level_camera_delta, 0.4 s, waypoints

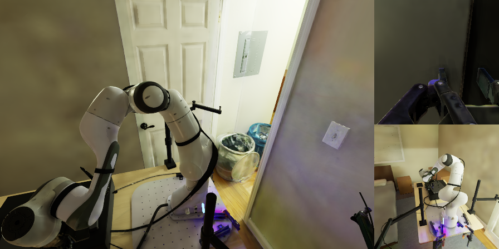R -452 733 351, -16 92 35, 40 39 -83, 42. Camera 759, 0 53 85, 100 0 0

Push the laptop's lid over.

R488496502501503502501
